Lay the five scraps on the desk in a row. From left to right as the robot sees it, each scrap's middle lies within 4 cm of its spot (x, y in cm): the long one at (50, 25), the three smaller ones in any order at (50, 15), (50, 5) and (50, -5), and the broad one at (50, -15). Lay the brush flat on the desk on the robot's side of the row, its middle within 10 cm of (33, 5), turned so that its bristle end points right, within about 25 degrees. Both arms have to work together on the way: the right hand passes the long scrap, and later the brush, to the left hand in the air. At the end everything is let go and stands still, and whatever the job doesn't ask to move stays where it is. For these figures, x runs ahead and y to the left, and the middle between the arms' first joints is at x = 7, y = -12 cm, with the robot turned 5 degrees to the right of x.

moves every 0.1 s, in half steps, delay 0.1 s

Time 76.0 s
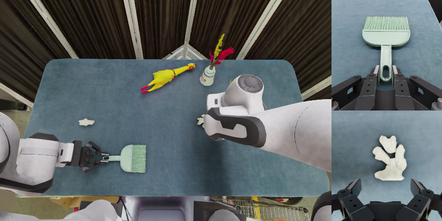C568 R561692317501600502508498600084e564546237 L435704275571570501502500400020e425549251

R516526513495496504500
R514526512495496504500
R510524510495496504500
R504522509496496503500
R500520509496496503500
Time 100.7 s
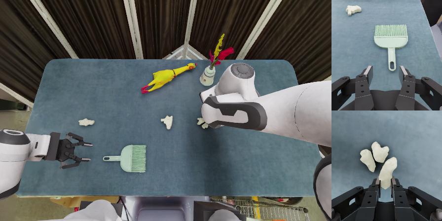C568 R555693327497600499469500595015e570551246 L421686279570572503501503400046e422543228

R467440485500500496490 L433472519492500498500
R449458482499504497490 L429478519490502497500
R429466480499506497490 L416478521488502496500
R443474483501506498490 L429484514488502496500
R435480486501508498490 L424486514488502496500
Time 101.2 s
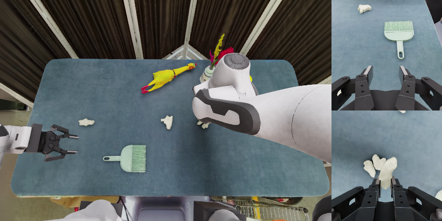C568 R546683326498600499470500596015e563547238 L409680286569572505503504400046e421543230

R429486485502510496490 L422486515488504496500
R417492485500512496490 L411482518490504497500
R434494488500508496490 L428486512490504497500
R430494490500508496490 L424486511491506495500
R429494494500510496490 L421486512491506495500
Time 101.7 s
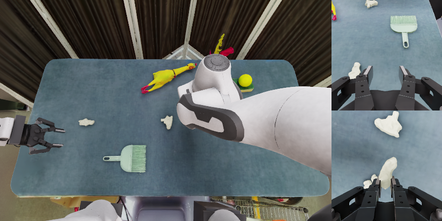C568 R532682324498600499475500597015e560546237 L396677291568573505504503400046e419545238

R419494495500510496490 L411484518491506495500
R434496501500508496490 L426488511491506495500
R428498503501508498490 L452494501492506494500
R423502504499508497490 L474500493492506494500
R412504503499510497490 L489500487494504494500
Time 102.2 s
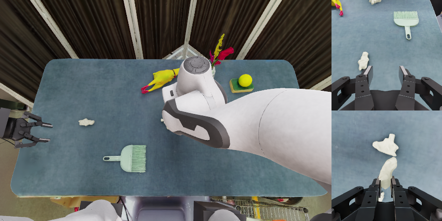C568 R519681321498600500480500598015e557546237 L385675295568573504503502400046e416548245

R429504505499508497490 L493500487494504494500
R425504505499508497490 L495496488494504494500
R420504505499508497490 L495496488495504493500
R409506506499510497490 L494498490496504495500
R426506506498508499490 L493500492
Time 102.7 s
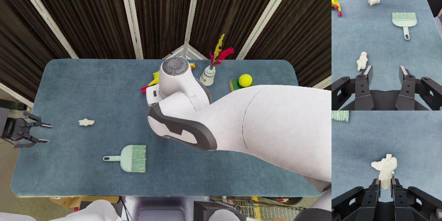C568 R504680320499600500486500599015e554548240 L384675295569572502502501400046e416549247

R422506506498508499490 L497502496
R419506507499508497490
R409508506501510498490
R426508506501508498490
R422508506499508497490
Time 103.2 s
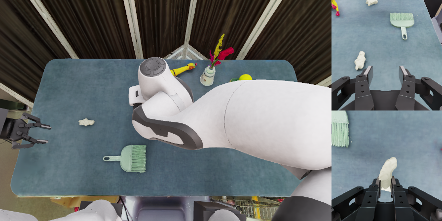C568 R489680319498600500491500600015e552550244 L384675294570571500501499400046e415550248

R421508508500508496490
R409508508500510496490
R427510509500508496490
R425512510499508497490
R422512510500508496490
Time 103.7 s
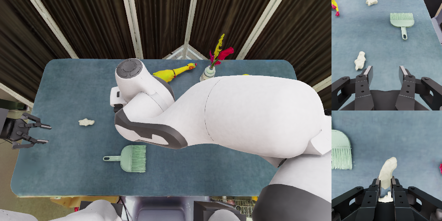C568 R475680317498600499496501600015e548553249 L384675294570571500501499400046e415550248

R412512512502510496490
R430512512502508496490
R424514511502508496490
R421514512501510494490
R409514513503510495490
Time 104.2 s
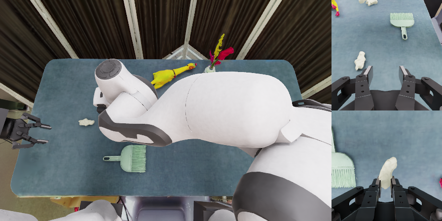C568 R461680316497600499501501600015e543557253 L384675294570571500501499400046e415550248

R425514512503508495490
R424522511502508496490
R421528512503508495490
R411532514503510495490
R429530514503508495490
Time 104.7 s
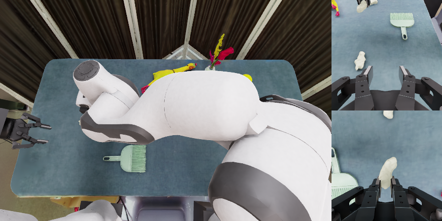C568 R447680315497600499506502600015e536563258 L384675294570571500501499400046e415550248

R439552513503506495490
R449574516503506495490
R455588517503506495490
R462576516505504496490
R469572515505502498490
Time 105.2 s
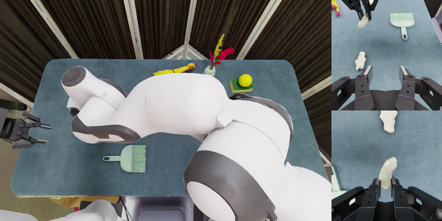C568 R438689314499600497509503600015e529570262 L384675294570571500501500400046e415550248

R476564519507502499490
R480558521507502499490
R482552520507500499490
R482546517509500500490
R482540517509500500490
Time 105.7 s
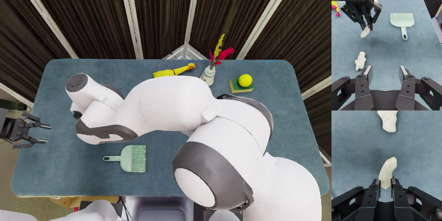C568 R437698314500600496510504599015e526576266 L384675294570571500501500400046e415550248

R483536516509500500490
R483534516509500500490
R483534516509500500490
R483536516509500500490
R483530516508500502490
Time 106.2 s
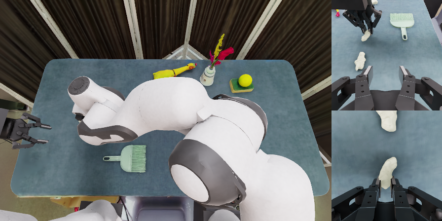C568 R436702314500600496511504599015e525579267 L384675294570571500501500400046e415550248

R483524516508500502490
R484520517509500500490
R485516515509500500490
R485516515509500500490
R487514511506500501490
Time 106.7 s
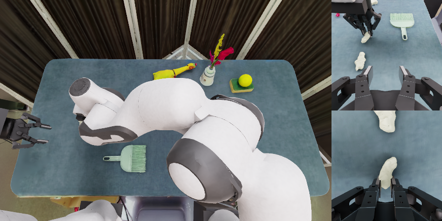C568 R436704315500600497511503599015e524580267 L384675294570571500501500400046e415550247

R492510507
R495506504
R500500504
hold
hold
